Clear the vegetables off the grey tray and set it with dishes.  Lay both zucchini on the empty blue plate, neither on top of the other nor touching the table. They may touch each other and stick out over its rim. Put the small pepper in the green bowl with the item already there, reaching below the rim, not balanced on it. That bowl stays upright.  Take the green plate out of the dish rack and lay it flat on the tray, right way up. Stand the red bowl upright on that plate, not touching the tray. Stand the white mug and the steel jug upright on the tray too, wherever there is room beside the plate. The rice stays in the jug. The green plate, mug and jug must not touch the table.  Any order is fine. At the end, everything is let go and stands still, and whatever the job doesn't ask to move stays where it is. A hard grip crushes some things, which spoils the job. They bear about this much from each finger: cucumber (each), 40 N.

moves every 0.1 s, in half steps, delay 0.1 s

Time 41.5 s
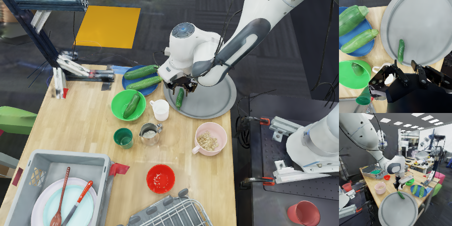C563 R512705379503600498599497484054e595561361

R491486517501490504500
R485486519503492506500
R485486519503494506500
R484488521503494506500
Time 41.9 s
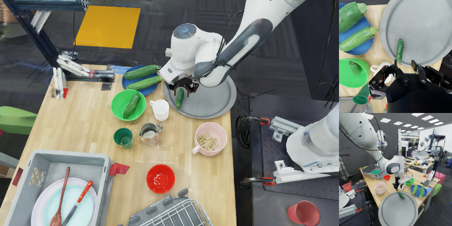C563 R513705378503600498599497486054e596561360

R484488521503494506500
R487490518501496504500
R490492515
R490496510
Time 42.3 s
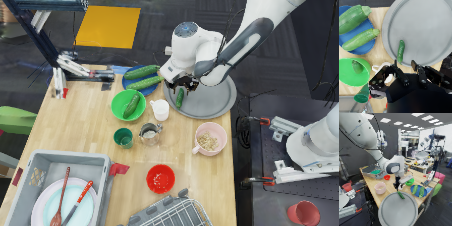C563 R512704380501600499599499488054e596560360

R491498505
R493500501
R496502498
R497504497
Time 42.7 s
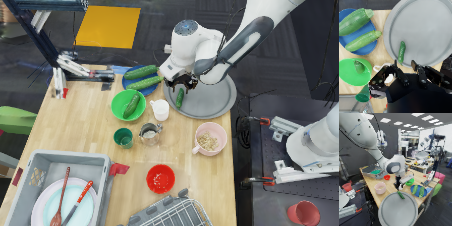C563 R511703381500600500599500489054e596560360

R497506497
R500506497
R500506497
R499504499
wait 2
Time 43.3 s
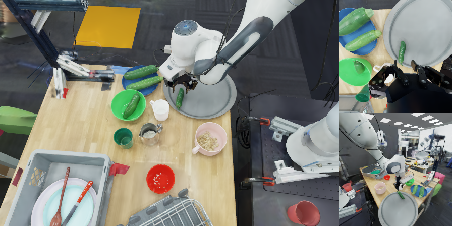C563 R511704381500600499599500489054e596560361

hold
hold
hold
hold
R503524500500506500500
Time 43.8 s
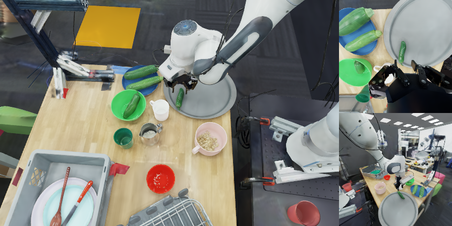C563 R511704381500600499599500488054e596561361

R504550502500510500500
R503574503500514500500
R500590506503516500500
R493590507504514502500
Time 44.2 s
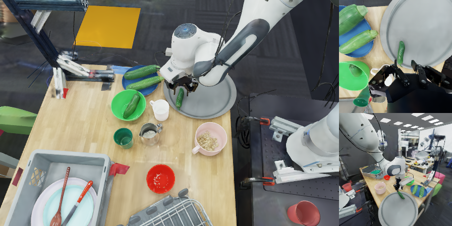C563 R513711381502600498599498484054e593564363

R490584507506512503500
R487568507504508504500
R487552507505506506500
R488538508505504506500
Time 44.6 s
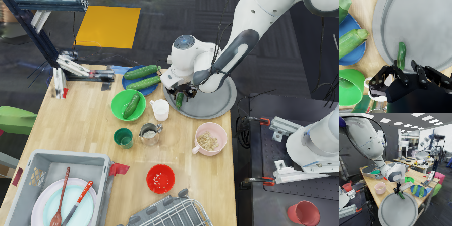C563 R513722381502600497598497480054e589571366

R488528508507504504500
R490518507506502503500
R490510507506502503500
R491506505506502503500
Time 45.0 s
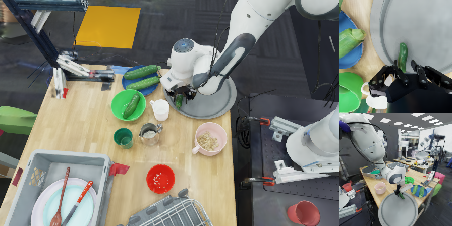C563 R512725381502600497598497480054e587573367

R494504505506502503500
R496504504506502503460
R496504504506502503460
R499504501503502503460
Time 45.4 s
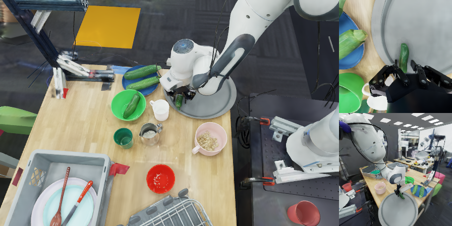C563 R512725382501600499598498479041e587573367

R500502500501500501460
R501500499501500501469
R501500499500500500476
R501500499500500500476
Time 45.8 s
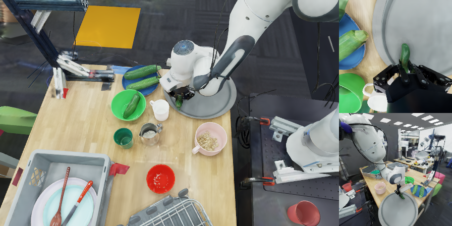C563 R511725382501600500598499479025e586573367

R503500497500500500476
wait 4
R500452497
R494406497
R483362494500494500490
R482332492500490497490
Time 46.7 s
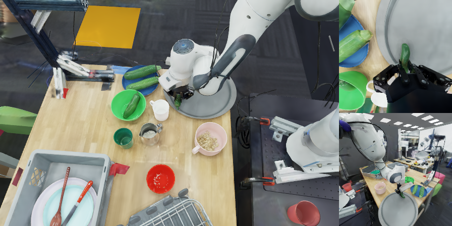C563 R508719382498600500598502478025e588570365

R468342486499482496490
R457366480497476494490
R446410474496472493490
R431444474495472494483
